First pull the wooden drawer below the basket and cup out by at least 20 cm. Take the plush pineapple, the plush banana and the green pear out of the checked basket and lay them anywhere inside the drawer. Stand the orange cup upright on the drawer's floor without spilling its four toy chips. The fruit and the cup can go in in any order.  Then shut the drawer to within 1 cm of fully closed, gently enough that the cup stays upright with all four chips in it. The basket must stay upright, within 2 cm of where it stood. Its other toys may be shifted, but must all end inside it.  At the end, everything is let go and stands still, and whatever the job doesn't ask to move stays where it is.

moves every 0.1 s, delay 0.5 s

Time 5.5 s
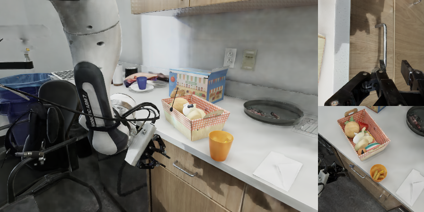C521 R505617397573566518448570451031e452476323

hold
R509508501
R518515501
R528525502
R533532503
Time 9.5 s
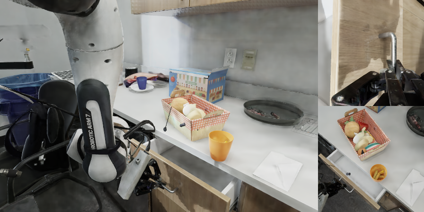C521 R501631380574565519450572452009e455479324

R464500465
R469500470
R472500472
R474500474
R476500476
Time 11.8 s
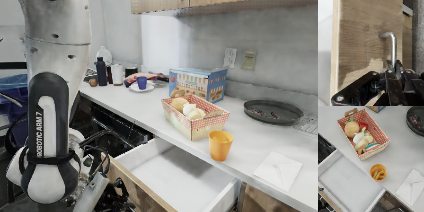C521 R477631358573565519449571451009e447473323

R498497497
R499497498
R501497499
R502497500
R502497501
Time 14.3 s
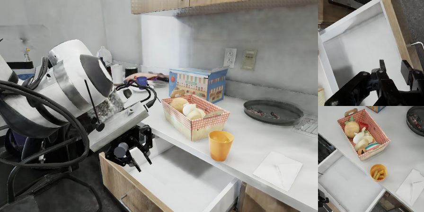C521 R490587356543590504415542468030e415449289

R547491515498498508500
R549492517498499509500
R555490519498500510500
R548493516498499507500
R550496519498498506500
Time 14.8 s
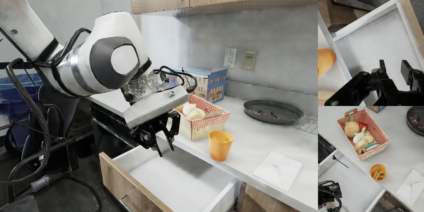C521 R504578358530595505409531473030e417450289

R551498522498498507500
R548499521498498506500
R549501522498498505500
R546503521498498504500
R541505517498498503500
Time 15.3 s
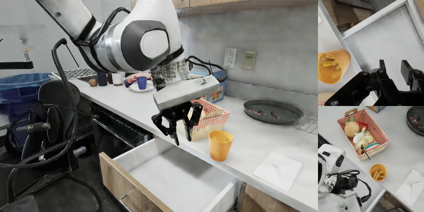C521 R516573362521598504405521477030e425452293

R537505515499498503500
R534505513499497503500
R532504511499497502500
R528504507499497501500
R526504506499497501500
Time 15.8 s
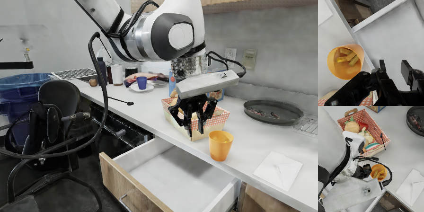C521 R525572370514599503403515479030e434455299

R524504505499497501500
R524503505499497501500
R523503504499497501500
R523504504499497501500
R523504505499496501500
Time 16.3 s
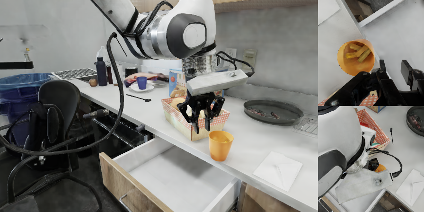C521 R531572374512599503403512480030e439458303

R522504504499496501500
R520504502499496501500
R518504501499497501500
R517504500499497500500
R517504499499496500500
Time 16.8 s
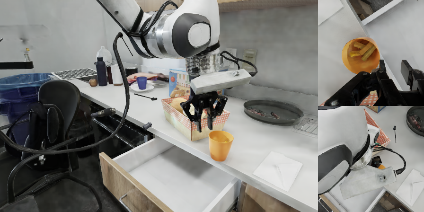C521 R533572376511599503403512480030e441460304

R516504499499496500500
R516504499499497500500
R513503498
R509502498
R504500498
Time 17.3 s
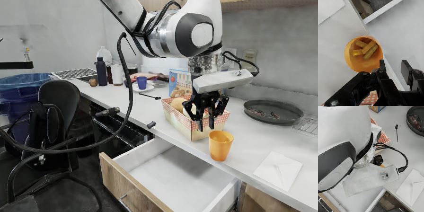C521 R534572377510599503403511480030e443461305

hold
R498498499
R498498499
R497498499
R497498499
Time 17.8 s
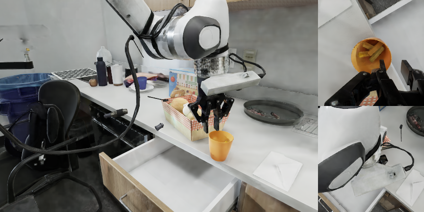C521 R538574377510599503403510477030e445463306

R497498499
R497498499
R497498499
R497498499
R497499499
R498500499
R498501498
R498501498
R499501499
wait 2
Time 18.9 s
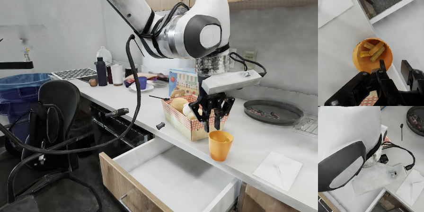C521 R539573377510599503403510477030e446463306

hold
hold
R500510502
R500520503
R501527504
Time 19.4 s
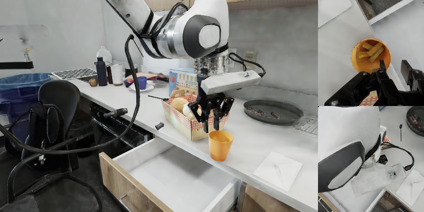C521 R538573377510599502403510476030e445462306

R504532506
R506534507
R508534507
R509529507
R509524506
R509517506
R508511505
R508507505501501499470
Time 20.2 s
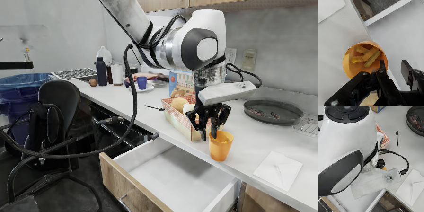C521 R537581376509600502403509476030e447464308

R508505505501501499470
R508505505501501499474
R508505505501501499484
R508505504501501499495
R505507503
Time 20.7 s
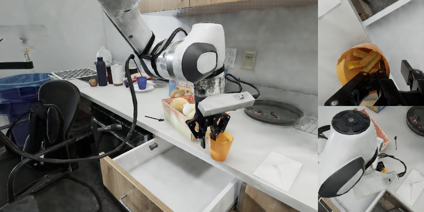C521 R537587377509600502403509476029e449466309

R504506502
R503506501
R502506501
R502506501
R502506501
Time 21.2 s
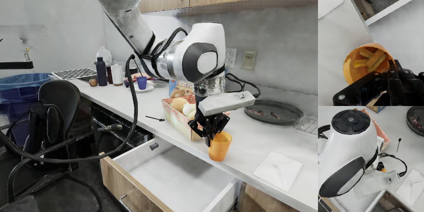C521 R538586378510599503403511477004e450466309

R501506500
R500499499
R498492497
R494484492
R490476487
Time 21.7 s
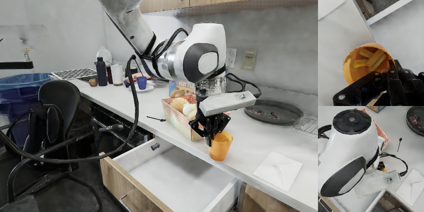C521 R539587378511599503403511477004e450466309

R487471484
R483468480
R483473481
R484480484
R485486487
R487489489
R488490490
R489489490
R490489492
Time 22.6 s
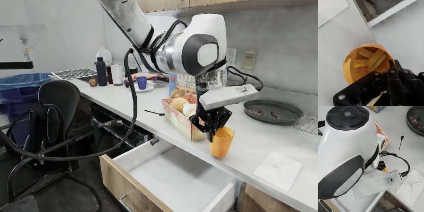C521 R538581376512599503403512478004e447464308

R492491495
R494495498
R497499500
R499502502
R501503502
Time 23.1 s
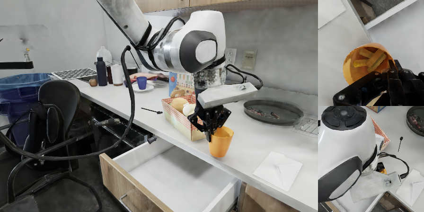C521 R537580374511599502403511478004e446463306

R502503502
R503502502
R503502502
R503502502
R502502503
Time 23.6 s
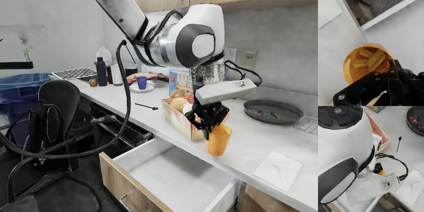C521 R534577372510599502403510477004e443461304

R502502503
R503502503
R503501502
R503500502
R503499502
R503499502
R502500501
R501500501
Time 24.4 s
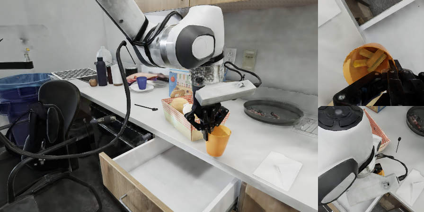C521 R534578372510600502403510477004e444461305

hold
hold
R491500491
R482500481
R471501471
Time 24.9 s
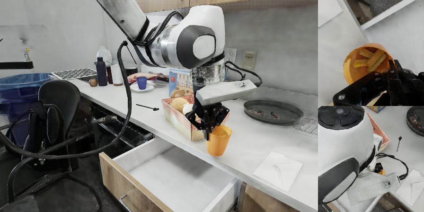C521 R535578373510599503403510477004e444461305

R462500462
R456497457
R457505458
R459515461
R462523465
R471533473
R480539481
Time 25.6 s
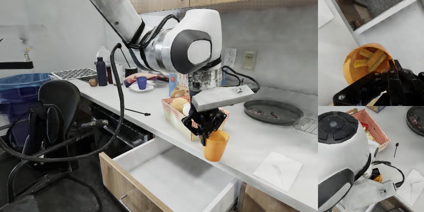C521 R531580368509600502403510478004e442459303

R487543486
R493547491
R497551492
R499549493
R499550494
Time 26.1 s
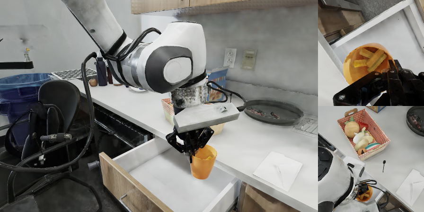C521 R520588358509600503403510478004e437456299

R499547495
R499536497
R500531498
R502526500
R502520500
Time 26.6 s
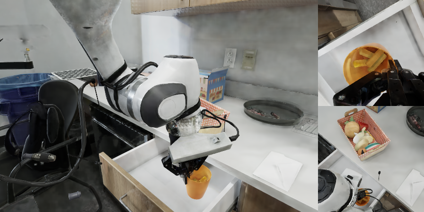C521 R517605356509600504403510477004e444461303

R502518500
R501516500
R501514500
R501512500
R501511500
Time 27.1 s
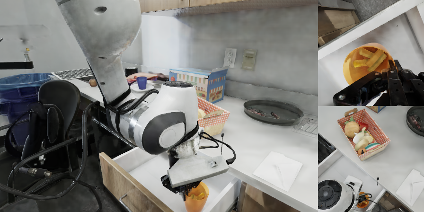C521 R517619355509600504403509476004e452467307

R501510499
R500509499
R500510499
R500507499
R500505499
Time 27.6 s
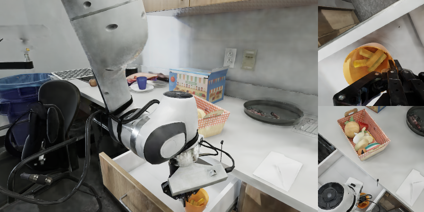C521 R517624355509600504403509477004e456471310

R499505498498501499523
R499505498498501499523
R499505498498501499520
R500502499499500499510
hold
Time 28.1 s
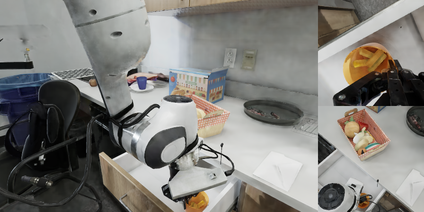C521 R517626355509599504403510477004e457472311

R501496500
R500496500
R500496500
R499497499
R498497499
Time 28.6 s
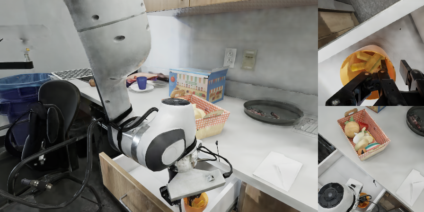C521 R517629355510599502403510477027e457473313

R498497499
R498497499
R498497499
R498498499
R497499498
R497500498
R497500498
R498500499
hold
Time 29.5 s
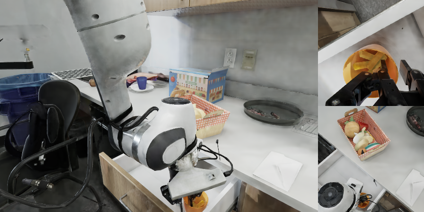C521 R518628355511599503403511477027e457473313

hold
hold
hold
R498487499
R497474499
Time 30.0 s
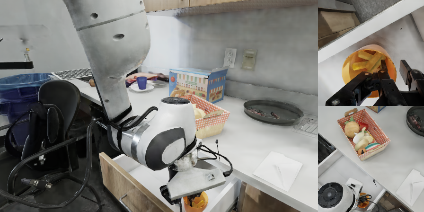C521 R517628355511599503403511477027e457473312

R494460497500502501500
R491449495500504501500
R484439496501509502540
R478432497502513503540
R472430509503515504540
R468431520503515504540
R466433530503514504539
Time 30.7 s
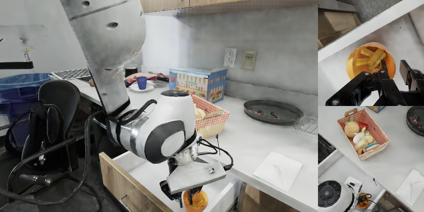C521 R517622355511599502403511477027e453469310

R466436535503514503529
R466439539503514503519
R468440540504514503510
R472440544504514504500
R476441548504514504500
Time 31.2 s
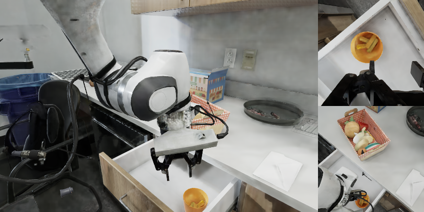C521 R511598358509600502401509492065e437457301

R486452551503513504500
R494463553503511504500
R500473554502510504500
R503486542502507504500
R510495545502505504500
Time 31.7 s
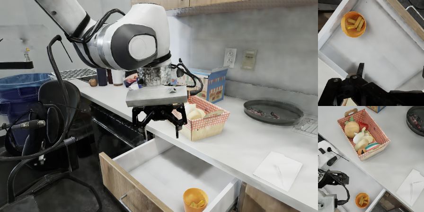C521 R499575371508600504401508508089e423451295

R515501548501505504500
R519503555501505505500
R516504547500504504500
R519506548500503504500
R522507550500503503500
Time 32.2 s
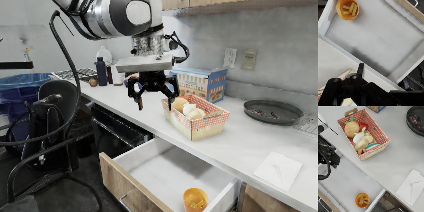C521 R496561385508600506402507521089e421451295

R525506555500504503500
R520507546500503502500
R521508548500503503500
R522509549500503503500
R524507554500504503500
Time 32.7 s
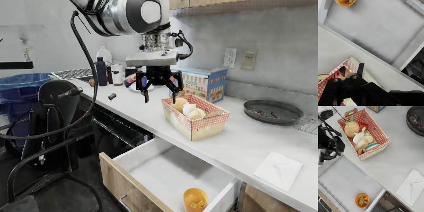C521 R500560397506600507403504526089e428454303

R520508545500503502500
R521509547500503502500
R523510549500503502500
R522509546500503502500
R522510546500503502500
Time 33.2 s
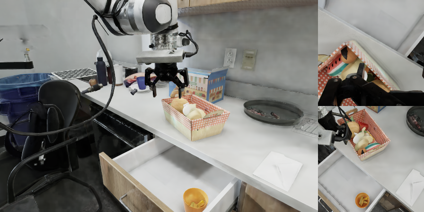C521 R507560410506600507405503530089e436460311

R520511542500503502500
R518510536500502502500
R516510533
R515510529500502502500
R513510526
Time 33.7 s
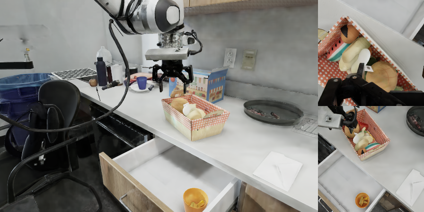C521 R512559423505600508406502533089e443469321

R510510520
R509510518
R508510517
R508509517500501501500
R507510515
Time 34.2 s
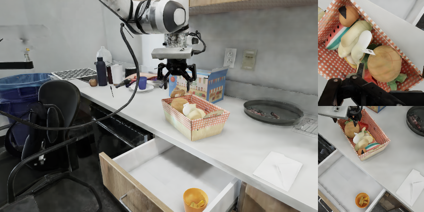C521 R517560433504600508407501536089e448477328

R507510515
R507510515
R506510513
R505511511
R504511508
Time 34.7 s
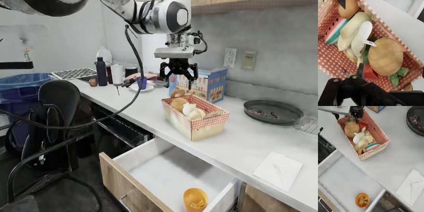C521 R519560437504600508407500537089e450482331

R503511507
R503510506
R502510506
R502508506
R502506505
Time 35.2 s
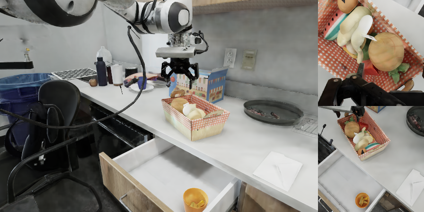C521 R520560439503600509407500537089e451485333

R502502503
R501499501
R500497500
R499497499
R498498499
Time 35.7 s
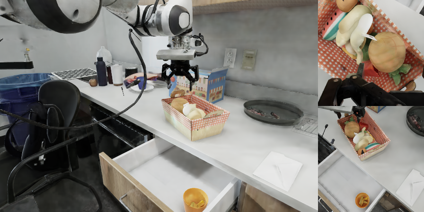C521 R520562440503600508407500537089e452487335

R498500499
R498500499
R498500499
R498500499
R498500499
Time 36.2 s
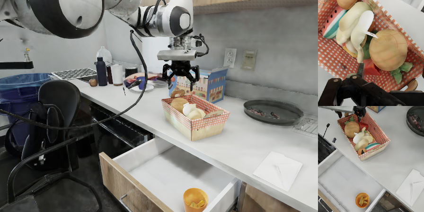C521 R521562441503600508407500537089e452489336

R498500499
R498500499
R498500499
R499500498
R499500498
R499500498
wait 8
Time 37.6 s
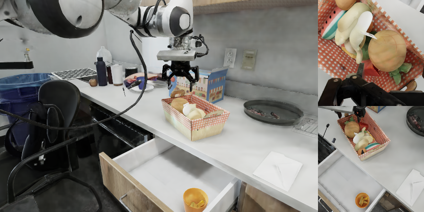C521 R520563441503600508407500537089e452489335

hold
R502515503
R503529506
R504542508
R505551510
